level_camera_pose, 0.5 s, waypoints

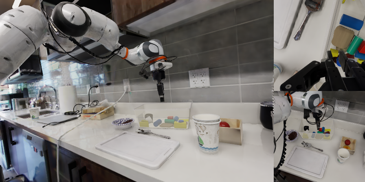R 133 103 766, 0 99 -16, 23 16 96, 17. Camera 268, -1 5 100, 99 11 0
R533526442500599484523516596017

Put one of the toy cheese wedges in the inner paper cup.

R518532455486597481552524582018
